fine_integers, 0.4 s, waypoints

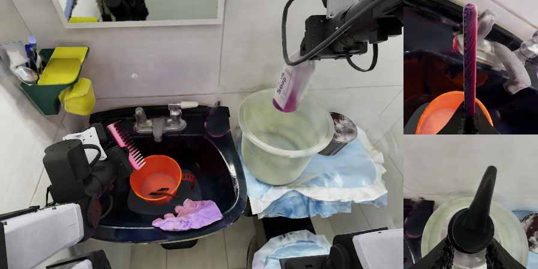R 367 -207 389, 67 2 -74, 1 -100 -1, 28. L 294 211 171, 85 -25 -47, 2 -87 49, 6. Camera -52 52 667, 61 -6 -79, -8 -100 1
36703,-20711,38876,-29162,-108,-11259,2810,29375,21067,17114,23484,3579,12956,595

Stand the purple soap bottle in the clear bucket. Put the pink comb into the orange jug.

36057,-21248,39325,-29237,83,-11471,0,28212,19746,15897,24583,-1495,13026,0
